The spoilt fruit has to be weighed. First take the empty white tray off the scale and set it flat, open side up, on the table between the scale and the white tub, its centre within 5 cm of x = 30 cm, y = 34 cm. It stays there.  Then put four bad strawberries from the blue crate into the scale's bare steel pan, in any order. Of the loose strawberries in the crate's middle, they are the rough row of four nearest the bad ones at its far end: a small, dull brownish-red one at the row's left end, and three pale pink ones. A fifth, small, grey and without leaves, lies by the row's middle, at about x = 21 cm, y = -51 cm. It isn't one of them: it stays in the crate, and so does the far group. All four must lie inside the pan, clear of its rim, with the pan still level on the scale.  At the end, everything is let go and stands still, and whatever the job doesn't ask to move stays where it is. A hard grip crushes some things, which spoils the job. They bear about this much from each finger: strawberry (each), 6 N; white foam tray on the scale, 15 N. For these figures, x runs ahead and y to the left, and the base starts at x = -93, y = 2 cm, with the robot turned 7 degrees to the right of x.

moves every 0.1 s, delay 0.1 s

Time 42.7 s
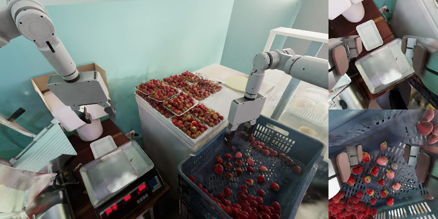C539 R600671393506600498595495529101e624545321 L429623385495593537599499514101e362544312 E500539

hold
hold
hold
hold
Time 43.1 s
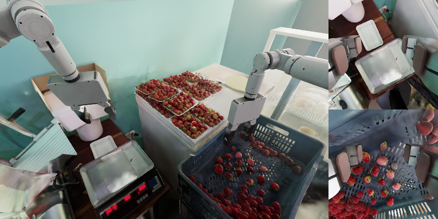C539 R600671393506600498595495529101e624545321 L429623385495593537599499514102e362544312 E500539

hold
hold
hold
hold
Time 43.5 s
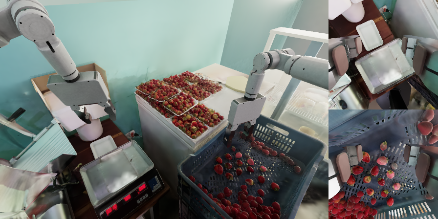C539 R600671393506600498595495529101e624545321 L429623385495593537599499514100e362544312 E500539

hold
hold
hold
hold
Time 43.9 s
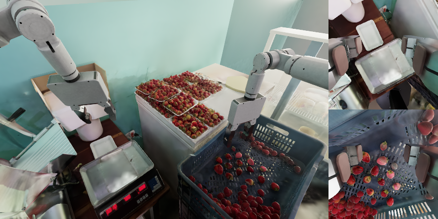C539 R600671393506600498595495529101e624545321 L429623385495593537599499514102e362544312 E500539

hold
hold
hold
hold
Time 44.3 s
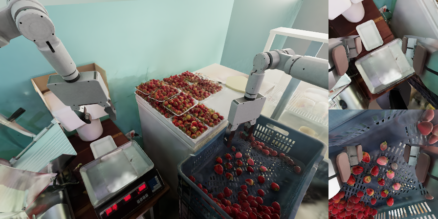C539 R600671393506600498595495529101e624545321 L429623385495593537599499514100e362544312 E500539

hold
hold
hold
hold
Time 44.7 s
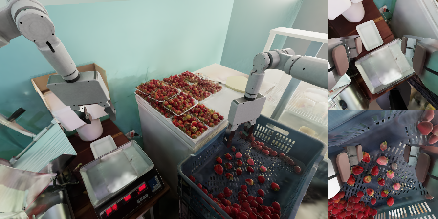C539 R600671393506600498595495529101e624545321 L429623385495593537599499514102e362544312 E500539

hold
hold
hold
hold
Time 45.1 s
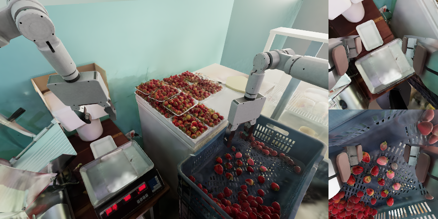C539 R600671393506600498595495529101e624545321 L429623385495593537599499514100e362544312 E500539

hold
hold
hold
hold
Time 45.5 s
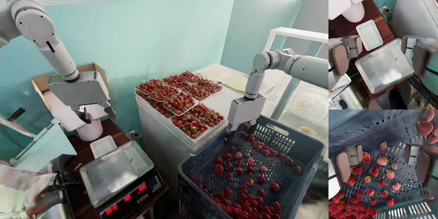C539 R600671393506600498595495529101e624545321 L429623385495593537599499514102e362544312 E500539

hold
hold
hold
hold
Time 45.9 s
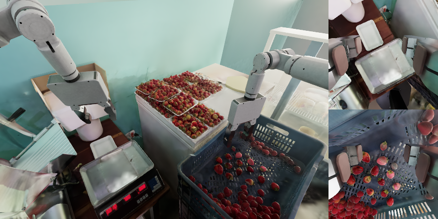C539 R600671393506600498595494529101e624545321 L429623385495593537599499514100e362544312 E500539

hold
hold
hold
hold
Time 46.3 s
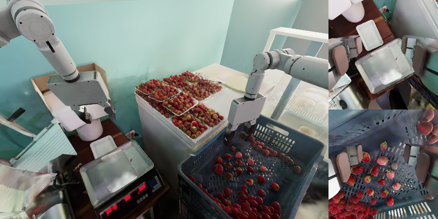C539 R600671393506600498595494529101e624545321 L429623385495593537599499514102e362544312 E500539

hold
R501506501500502500495
R501512501500502500495
R501510500500501500495
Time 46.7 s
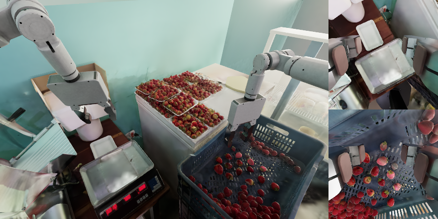C539 R600673393506600498596495528095e624546322 L429623385495593537599499514101e362544312 E500539

R501510500500501500495
R501512500500500500495
R501513499500500500495
R500512499500500500495
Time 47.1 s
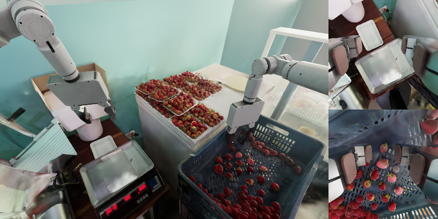C539 R600677393506600498596495527080e624549322 L429623385495593537599499514101e362544312 E500539

R500508499499500500495
R501508500499500500505
R501509500500500500495
R500509499500500500505
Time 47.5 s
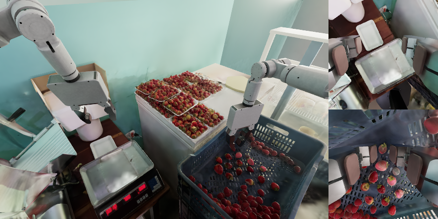C539 R601681393506600498596495527052e624551322 L429623385495593537599499514102e362544312 E500539

R500505499500500500495
R500505500500500500496
R501506500
R501506499
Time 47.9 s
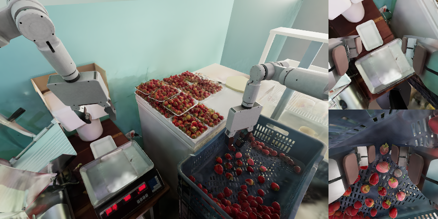C539 R601683393506600498596495527037e624552323 L429623385495593537599499514100e362544312 E500539

R500505500
R500504500
R500504500
R501504500
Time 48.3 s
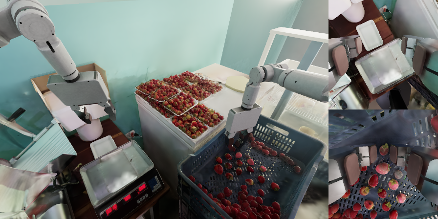C539 R601685393506600498596495527037e624553323 L429623385495593537599499514102e362544312 E500539

R501504500
R500504500
R500504500
R500502500
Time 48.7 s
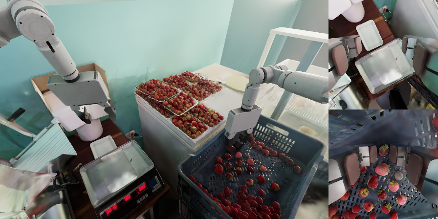C539 R601687393506600498596495527038e624554323 L429623385495593537599499514100e362544312 E500539

R501502500
R501502500
R500502499
R500503500
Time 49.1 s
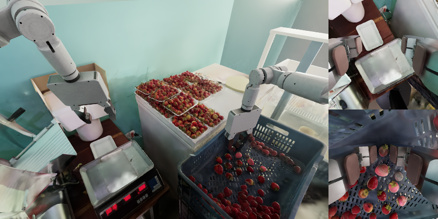C539 R601687393506600498596495527038e624554323 L429623385495593537599499514102e362544312 E500539

R500502500
R500502500
R500502500
R500503500
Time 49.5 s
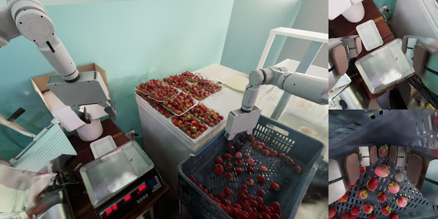C539 R601688393506600498596495527038e624555323 L429623385495593537599499514100e362544312 E500539

R500503500
R500502500
R501501500500500500495
R500501500500500500495
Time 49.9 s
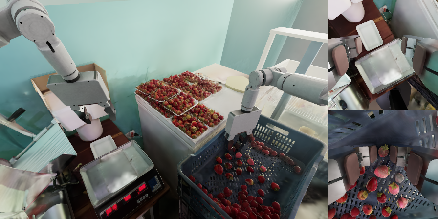C539 R601689393506600498596495527030e623555323 L429623385495593537599499514102e362544312 E500539

R500501500500500500495
R500501500500500499495
R500501499500500500495
R500500500500500500495
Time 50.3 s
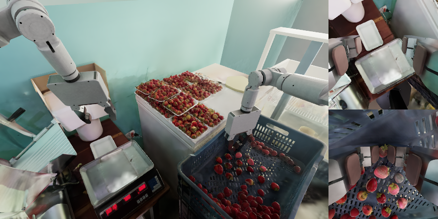C539 R601689393506600498596495527023e623556323 L429623385495593537599499514101e362544312 E500539

hold
hold
hold
hold
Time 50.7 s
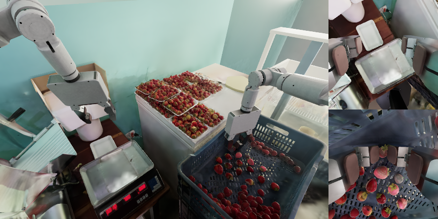C539 R601689393506600498596495526021e623556323 L429623385495593537599499514101e362544312 E500539

hold
hold
hold
hold
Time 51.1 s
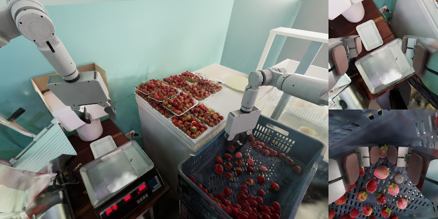C539 R601689393506600498596494526021e623556323 L429623385495593537599499514102e362544312 E500539

hold
hold
hold
hold
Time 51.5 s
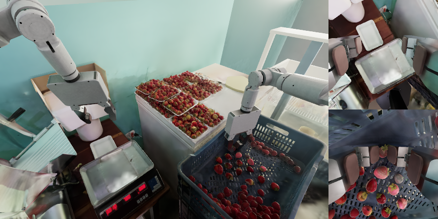C539 R601689393506600498596494526021e623556323 L429623385495593537599499514100e362544312 E500539

hold
hold
hold
hold
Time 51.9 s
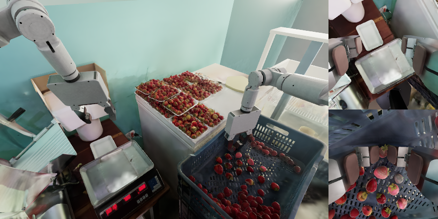C539 R601689393506600498596494526021e623556323 L429623385495593537599499514102e362544312 E500539

hold
hold
hold
hold
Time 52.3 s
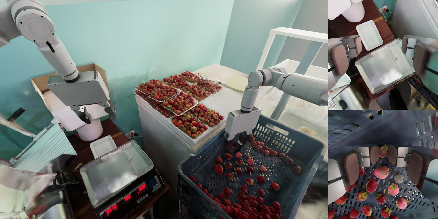C539 R601689393506600498596494526021e623556323 L429623385495593537599499514100e362544312 E500539

hold
hold
hold
hold
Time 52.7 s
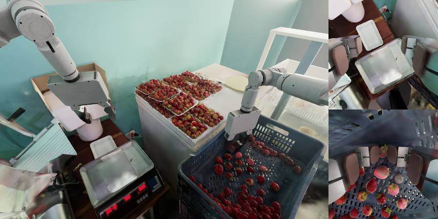C539 R601689393506600498596494526021e623556323 L429623385495593537599499514102e362544312 E500539

hold
hold
hold
hold
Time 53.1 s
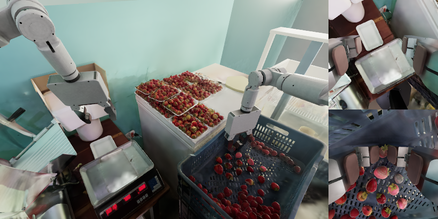C539 R601689393506600498596494526021e623556323 L429623385495593537599499514100e362544312 E500539

hold
hold
hold
hold
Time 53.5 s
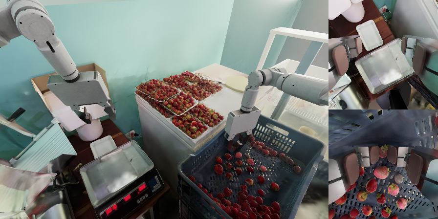C539 R601689393506600498596494526021e623556323 L429623385495593537599499514102e362544312 E500539

hold
hold
hold
hold
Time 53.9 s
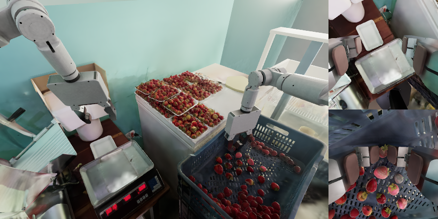C539 R601689393506600498596494526021e623556323 L429623385495593537599499514101e362544312 E500539

hold
hold
hold
hold
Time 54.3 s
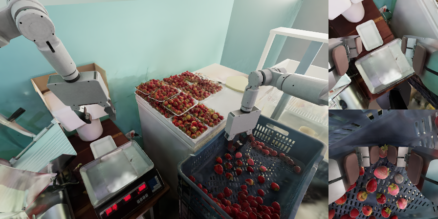C539 R601689393506600498596494526021e623556323 L429623385495593537599499514101e362544312 E500539

hold
R499499500
R500500500
hold
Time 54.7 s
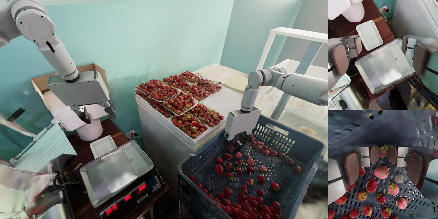C539 R601689393506600498596494527021e623556323 L429623385495593537599499514101e362544312 E500539

hold
hold
hold
hold
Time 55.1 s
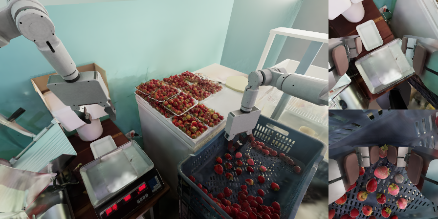C539 R601689393506600498596494527021e623556323 L429623385495593537599499514100e362544312 E500539

hold
hold
hold
hold
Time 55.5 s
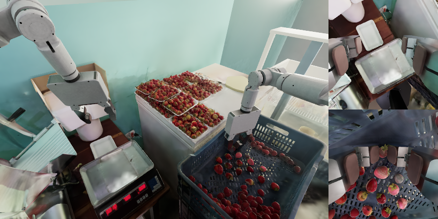C539 R601689393506600498596494527021e623556323 L429623385495593537599499514102e362544312 E500539

hold
hold
hold
hold
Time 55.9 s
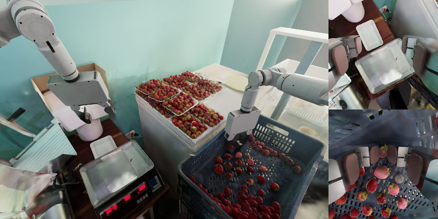C539 R601689393506600498596494527021e623556323 L429623385495593537599499514100e362544312 E500539

hold
hold
hold
hold
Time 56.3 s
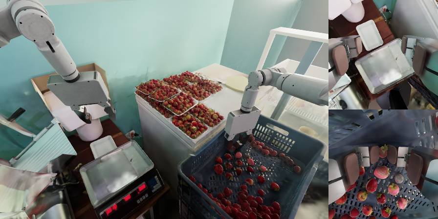C539 R601689393506600498596494527021e623556323 L429623385495593537599499514102e362544312 E500539

hold
hold
hold
hold
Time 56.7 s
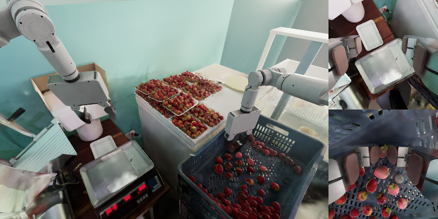C539 R601689393506600498596494527021e623556323 L429623385495593537599499514100e362544312 E500539

hold
hold
hold
hold
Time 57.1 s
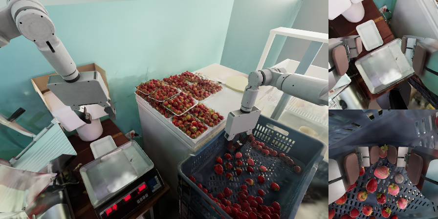C539 R601689393506600498596494527021e623556323 L429623385495593537599499514102e362544312 E500539

hold
hold
hold
hold
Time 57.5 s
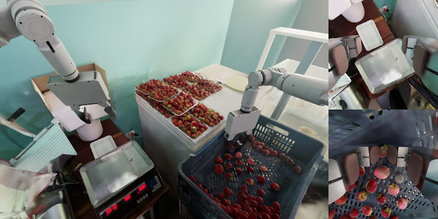C539 R601689393506600498596494527021e623556323 L429623385495593537599499514101e362544312 E500539

hold
hold
hold
hold
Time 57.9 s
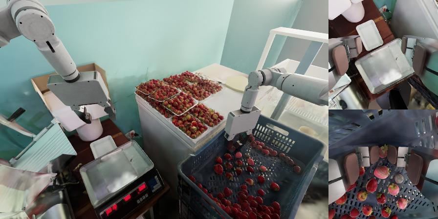C539 R601689393506600498596494527021e623556323 L429623385495593537599499514101e362544312 E500539

hold
hold
R499500500500499500500
R499500500500498501500
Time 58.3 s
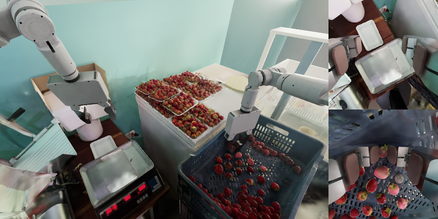C539 R601689393506600498596494527021e623556323 L429623385495593537599499514102e362544312 E500539

hold
hold
hold
hold
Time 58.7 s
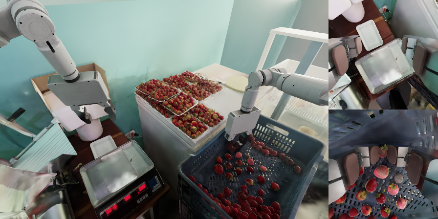C539 R601689393506600498596495528021e623556323 L429623385495593537599499514100e362544312 E500539

hold
hold
hold
hold
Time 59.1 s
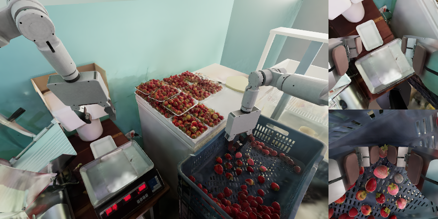C539 R601689393506600498596495528021e623556323 L429623385495593537599499514102e362544312 E500539

hold
hold
hold
hold
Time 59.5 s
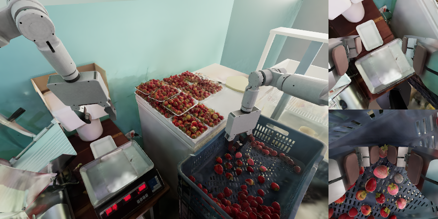C539 R602689393506600498596495528021e623556323 L429623385495593537599499514100e362544312 E500539

hold
hold
hold
hold
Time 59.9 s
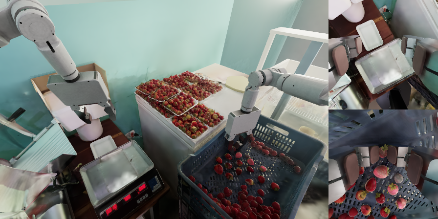C539 R602689393506600498596495528021e623556323 L429623385495593537599499514102e362544312 E500539

hold
hold
hold
hold
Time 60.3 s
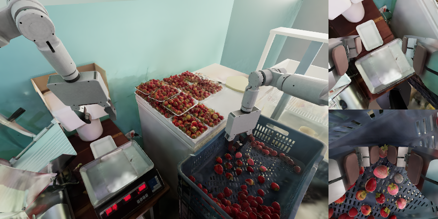C539 R602689393506600498596495528021e623556323 L429623385495593537599499514100e362544312 E500539

hold
hold
hold
hold
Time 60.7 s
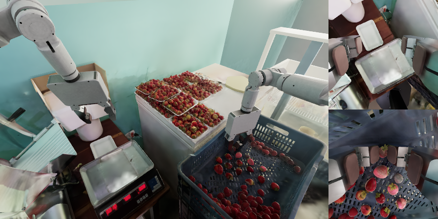C539 R602689393506600498596495528021e623556323 L429623385495593537599499514102e362544312 E500539

hold
hold
hold
hold
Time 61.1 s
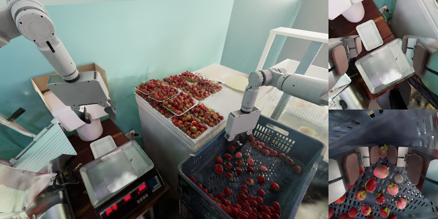C539 R602689393506600498596495528021e623556323 L429623385495593537599499514101e362544312 E500539

hold
hold
hold
hold
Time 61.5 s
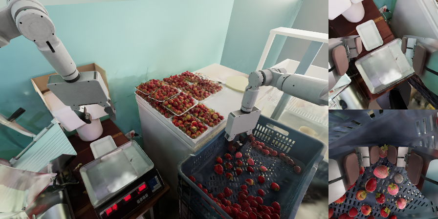C539 R602689393506600498596495528021e623556323 L429623385495593537599499514101e362544312 E500539

hold
hold
hold
hold
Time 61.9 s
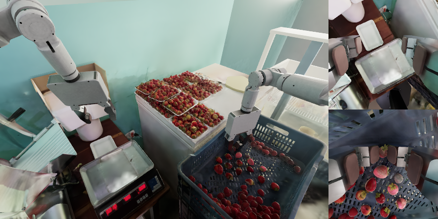C539 R602689393506600498596495528021e623556323 L429623385495593537599499514102e362544312 E500539

hold
hold
hold
hold
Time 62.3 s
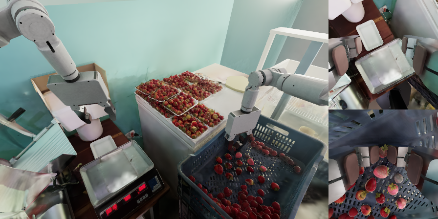C539 R602689393506600498596495528021e623556323 L429623385495593537599499514100e362544312 E500539

hold
hold
hold
hold
